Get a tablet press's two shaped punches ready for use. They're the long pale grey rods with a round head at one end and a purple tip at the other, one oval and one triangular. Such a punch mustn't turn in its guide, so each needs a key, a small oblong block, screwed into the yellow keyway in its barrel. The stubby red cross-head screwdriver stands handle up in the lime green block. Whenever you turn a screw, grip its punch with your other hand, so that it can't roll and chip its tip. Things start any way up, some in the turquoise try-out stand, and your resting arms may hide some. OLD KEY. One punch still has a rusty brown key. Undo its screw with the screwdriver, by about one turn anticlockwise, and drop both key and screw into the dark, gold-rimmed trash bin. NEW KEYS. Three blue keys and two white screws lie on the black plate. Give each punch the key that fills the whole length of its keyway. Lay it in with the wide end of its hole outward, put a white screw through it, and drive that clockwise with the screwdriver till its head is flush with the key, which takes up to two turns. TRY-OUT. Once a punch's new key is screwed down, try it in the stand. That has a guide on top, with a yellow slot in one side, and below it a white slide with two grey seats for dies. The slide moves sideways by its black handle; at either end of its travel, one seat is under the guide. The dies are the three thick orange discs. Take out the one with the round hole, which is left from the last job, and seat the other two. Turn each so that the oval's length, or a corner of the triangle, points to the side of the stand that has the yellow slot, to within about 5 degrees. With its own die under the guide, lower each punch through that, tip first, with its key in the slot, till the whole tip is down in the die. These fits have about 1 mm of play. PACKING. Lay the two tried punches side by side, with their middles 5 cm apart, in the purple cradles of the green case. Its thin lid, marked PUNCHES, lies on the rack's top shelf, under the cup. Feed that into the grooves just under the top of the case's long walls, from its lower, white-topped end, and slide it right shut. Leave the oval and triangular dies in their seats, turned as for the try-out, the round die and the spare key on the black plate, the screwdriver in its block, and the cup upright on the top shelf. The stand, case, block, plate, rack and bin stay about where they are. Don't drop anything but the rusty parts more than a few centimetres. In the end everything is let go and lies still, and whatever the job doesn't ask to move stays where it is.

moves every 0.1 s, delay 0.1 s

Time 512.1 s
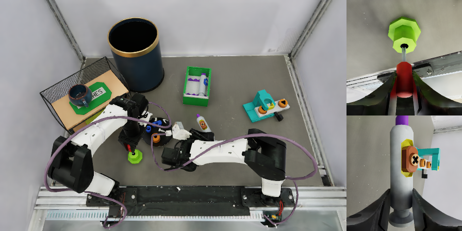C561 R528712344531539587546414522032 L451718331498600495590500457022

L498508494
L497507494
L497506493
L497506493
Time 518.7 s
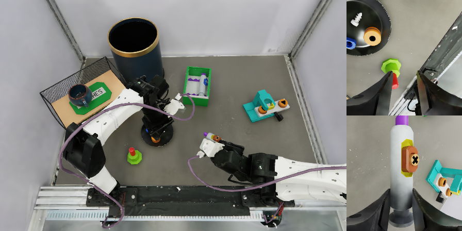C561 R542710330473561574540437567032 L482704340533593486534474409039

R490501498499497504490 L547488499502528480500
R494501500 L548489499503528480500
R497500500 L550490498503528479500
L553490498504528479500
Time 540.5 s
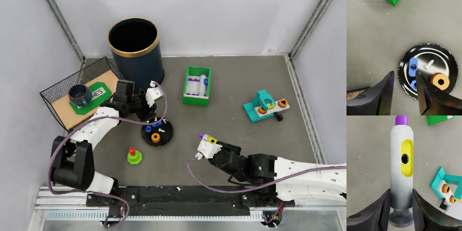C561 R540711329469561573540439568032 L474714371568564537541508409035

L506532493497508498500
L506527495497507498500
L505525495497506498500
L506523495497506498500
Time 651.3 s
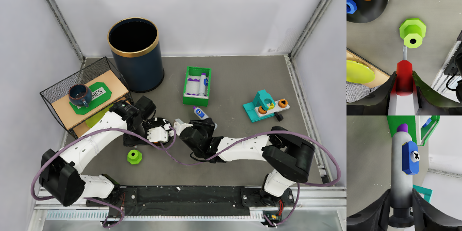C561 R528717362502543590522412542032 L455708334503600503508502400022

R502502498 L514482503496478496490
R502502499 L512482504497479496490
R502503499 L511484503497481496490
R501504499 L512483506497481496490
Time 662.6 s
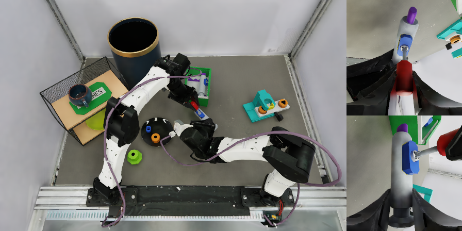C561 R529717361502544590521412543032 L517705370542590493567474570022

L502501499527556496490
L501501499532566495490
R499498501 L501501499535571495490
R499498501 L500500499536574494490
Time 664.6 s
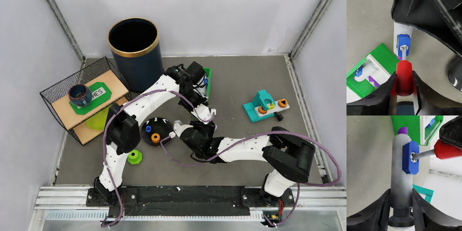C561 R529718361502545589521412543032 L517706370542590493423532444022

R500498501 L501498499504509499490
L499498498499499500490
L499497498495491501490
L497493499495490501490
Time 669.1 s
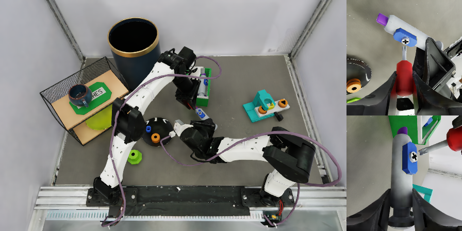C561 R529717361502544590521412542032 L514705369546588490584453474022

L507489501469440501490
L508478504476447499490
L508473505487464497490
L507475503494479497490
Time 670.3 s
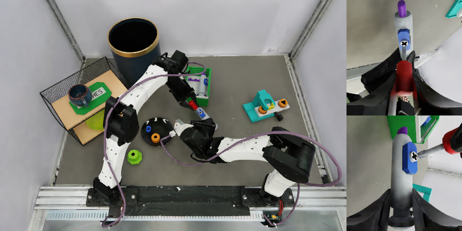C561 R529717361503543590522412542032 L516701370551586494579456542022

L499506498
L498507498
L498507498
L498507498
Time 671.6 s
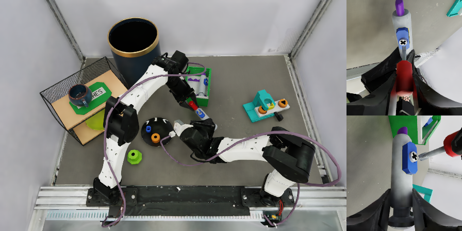C561 R529717361502544590521412542032 L516703370550586491580458542022

L500498501
L500498501
L500498501
L500498501
L500498501
L500498501
L500498501
L500501502
L500504502
L500504503
L502506502
L503508502
L503508501
L503508501
L502508500
L502508499
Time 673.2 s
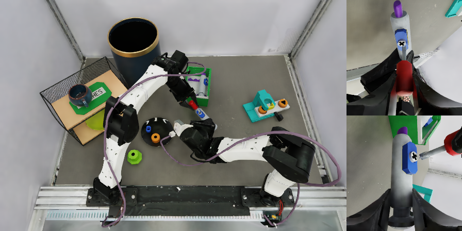C561 R529717361502544590521412542032 L516703370551586492580457542022

L502508499
L501508499
L501507499
L501505500
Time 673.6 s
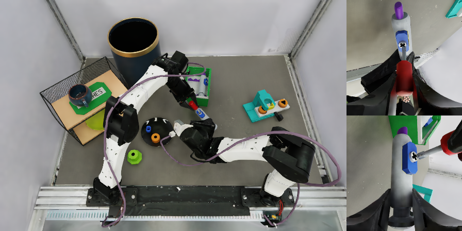C561 R529717361502544590521412542032 L516704370550586492580457542022

L501502501
hold
hold
hold
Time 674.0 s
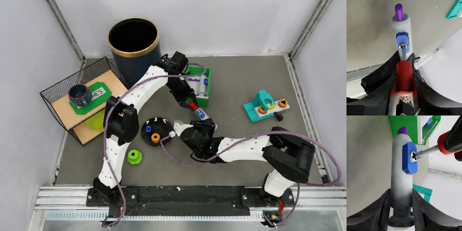C561 R529717361502544590521412542032 L516705370550586492580457542022

L500501499
L499501499
L498500499
L497501498
L498500498
L499499498
L500497499
L500498499
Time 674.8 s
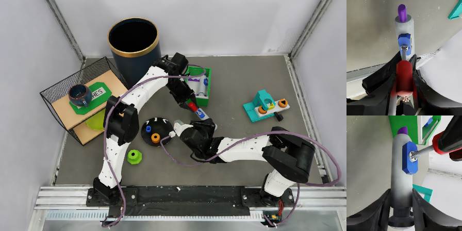C561 R529717361502544590521412542032 L516706370550586491580458542022

hold
L501499499
L501499500
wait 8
L500500501
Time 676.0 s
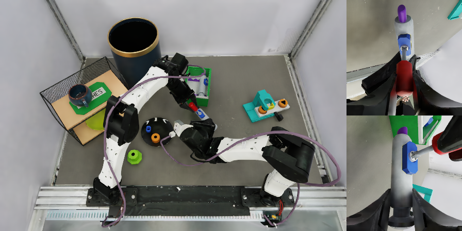C561 R529718361502544590521412543032 L517706370551586491580457543022

L501501501
L501501500508511500490
L500501500515522499490
L500501500525540497490
L501500500534553496490
L501501499539563496490
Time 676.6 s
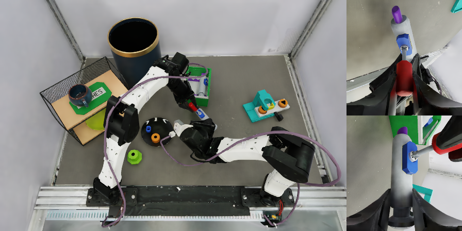C561 R528717361502544590522412542032 L517706371552585493585449515022

L500504497541568497490
L499504497542570497490
L498504498542571497490
L498504498542572497490
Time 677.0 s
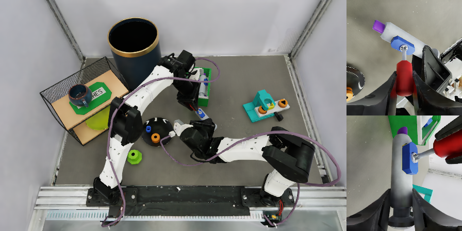C561 R529717361502544590521412542032 L517706370552585493570453446022

L499503500543572496490
R499498501 L500500500544573496490
R498497501 L499499500544573496490
R498497501 L499499500545572496490
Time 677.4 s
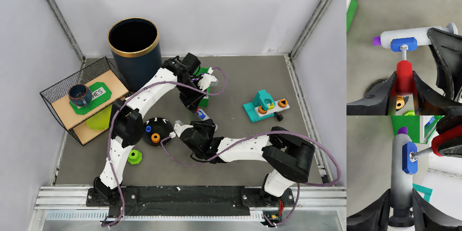C561 R529718361503545589520412543032 L517707370552585492517480404022

R498497501 L499499500544572496490
R498497501 L499499500544572496490
R499497501 L500498500544572496490
R500498501 L501499499539565497490
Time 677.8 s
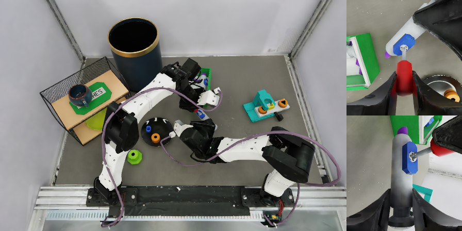C561 R529718361502544590521412543032 L516707370552585493455520413022

L501500498535557498490
L502500498524540500490
L502500498515526501490
L501500497507514502490
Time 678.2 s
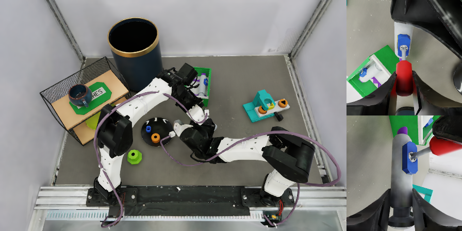C561 R528718361502544590521412543032 L516707370552585493426541448022

L500501496503508502490
L499500496498499502490
L499500496494492503490
L497496496494492503490
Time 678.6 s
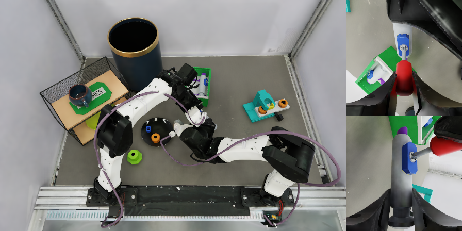C561 R529717361502544590521412542032 L517707371552585493424542451022

L495492497494493503490
L493489497496496502490
R502501499 L492487497496497502490
R502503499 L493491498497497502490
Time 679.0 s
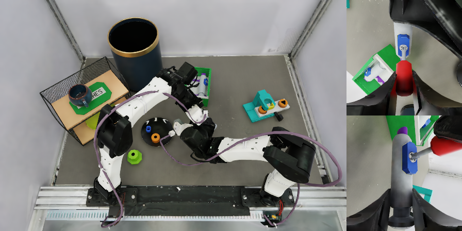C561 R528716361501543590523412541032 L516705370551586494425540447022

R502504499 L494491497497498502490
R502504499 L496494497497498501490
R502503499 L496494498497498501490
R502503499 L497493499
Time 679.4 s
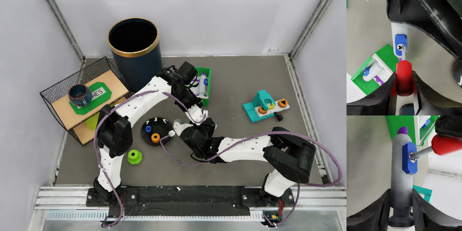C561 R528716361501543590523412541032 L515705370550586492425539446022

R502503499 L498493499
R501503499 L499494500
R501503499 L499497500
R500502500
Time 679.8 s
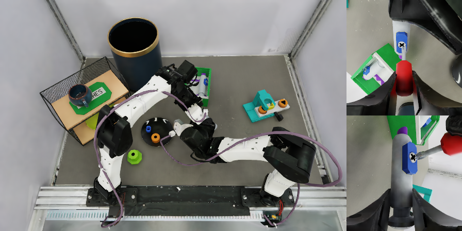C561 R529717361502543590522412542032 L515703369550586492426538445022

hold
hold
hold
hold
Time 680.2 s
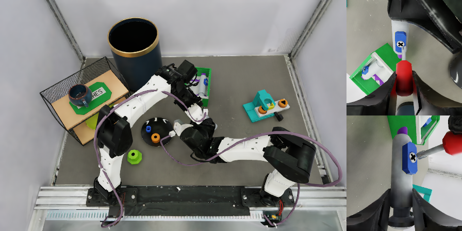C561 R529717361502544590522412542032 L514703369549587492426537444022

hold
L502501500
L502501500
L502501500
L502501500
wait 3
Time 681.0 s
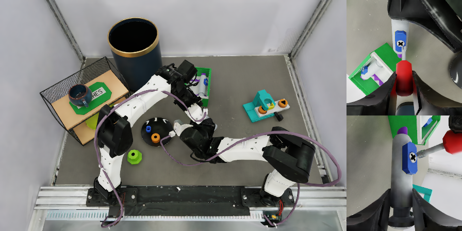C561 R529717361502544590521412542032 L514703369549587492426537444022

hold
L501499500494489500490
L501498500487478501490
L500498499477461502490
L498499497469448504490
L495501493462439505490
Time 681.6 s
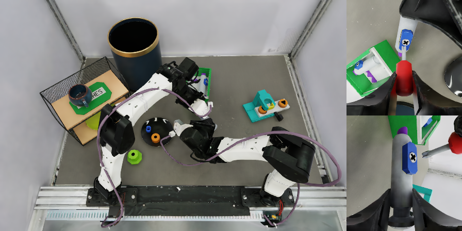C561 R529717361502544590521412542032 L516702371552585494444529423022

L494502492458434506490
L493502491456432506490
L493502491456431506490
L494501490455431506490
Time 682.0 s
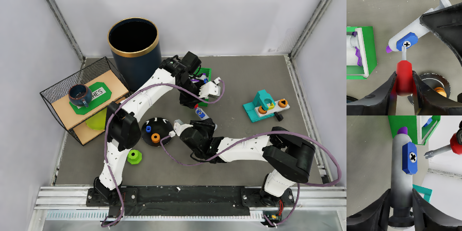C561 R529717361502544590521412542032 L516702371552585495500494400022

L496500490456431506490
L498499491456430505490
L500499493456430505490
L501499494456430505490
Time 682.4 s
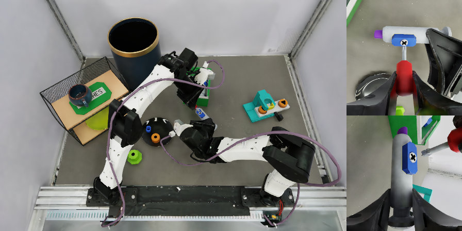C561 R529717361502544590521412542032 L515702370552585495559460429022

L502501496456431505490
L503505496456431505490
L503507497456431505490
L504503500463438504490
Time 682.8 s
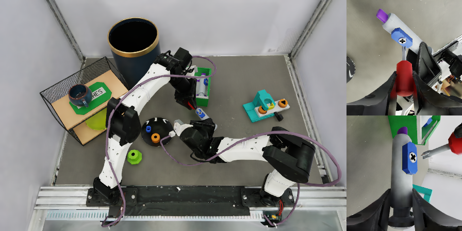C561 R529717361502544590521412542032 L515704369550586492587450499022

L505494503470445502490
L504486504484462500490
R499498500 L503485504493477499490
R499498500 L502486503499488498490
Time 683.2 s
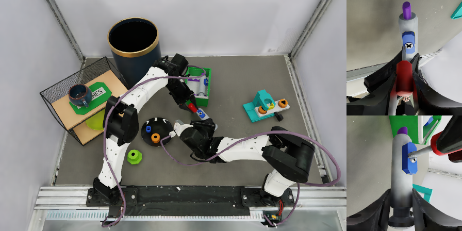C561 R529718361503544590521412543032 L516706369550586491578460547022

R499498500 L500488501501494499490
L498489500502497499490
L497489498
L497490498
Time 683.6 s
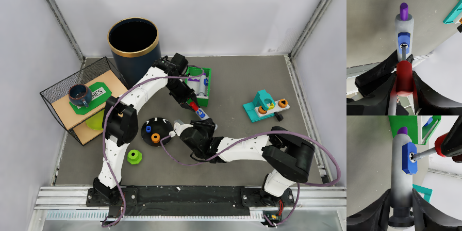C561 R529717361503544590521412542032 L517705370551586493576460552022

L497493499
L499498500
L499503501
L499506501
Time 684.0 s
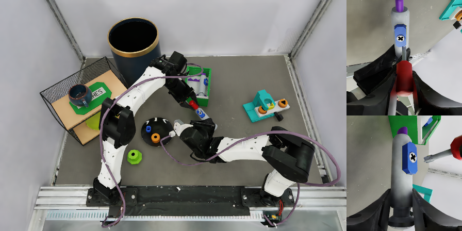C561 R529717361502544590521412542032 L517701369552585495575457551022

L499505501
L499505501
L499505501
L499505501
L499505501
L499505501
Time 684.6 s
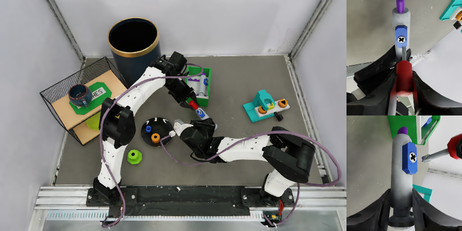C561 R529717361502544590522412542032 L516702369552585495575457551022

L499504501
L499504501
L500507501
L500510501
L500510501
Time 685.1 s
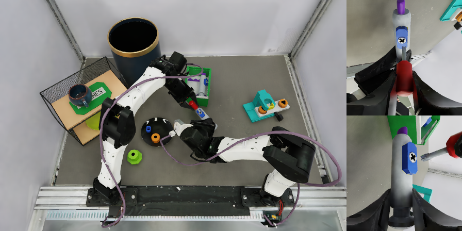C561 R529717361502544590522412542032 L516702369551586495575458551022

L500512502
L501512503
L502511503
L503511502
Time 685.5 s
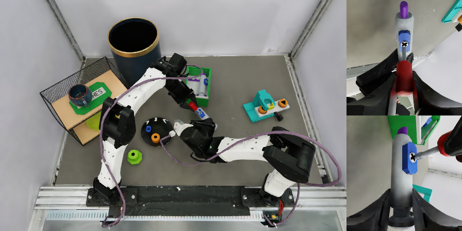C561 R529717361502544590522412542032 L516705370551586495575458551022

L503509502
L503506501
L502505500
L502505500
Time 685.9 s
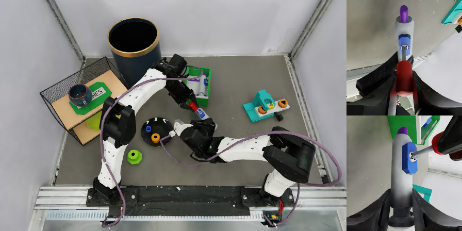C561 R529717361502544590522412542032 L517705370551586495575458551022

L502505499
L502505499
L501505499
L501504499
L501504500
L501503500
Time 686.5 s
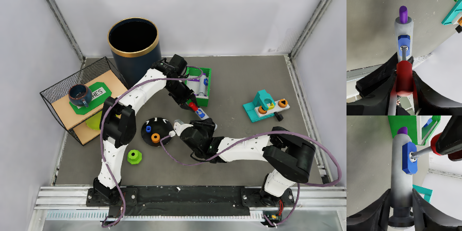C561 R528717361502544590522412543032 L517706370552586495575458551022

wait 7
L500502500
L500502500507511500490
L500501500513522499490
L500501500524539498490
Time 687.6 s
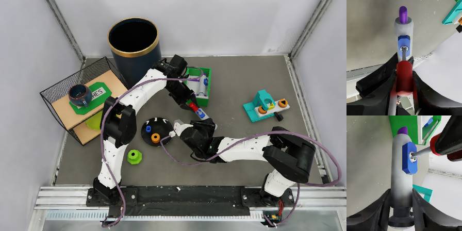C561 R529717361502544590521412543032 L517707370552585494577456546022

L500500501533553498490
L500499500540562497490
L500499499544567497490
R499498501 L499499499546570497490
